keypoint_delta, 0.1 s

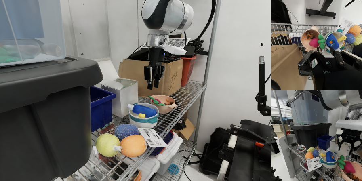R 75 212 581, -9 99 -12, -60 -14 -79, 52. Camera 348, -1 37 93, 100 2 0

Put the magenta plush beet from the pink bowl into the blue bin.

R498519500498500496503501504
